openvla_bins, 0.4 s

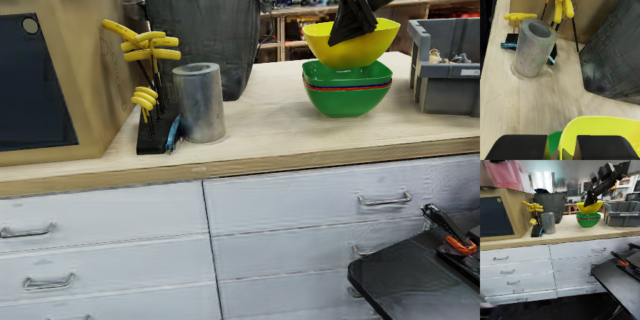R 195 -247 682, -76 33 55, 10 -79 60, 2. Camera 316, -7 -87 -48

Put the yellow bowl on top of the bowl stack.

130 151 139 122 123 134 0
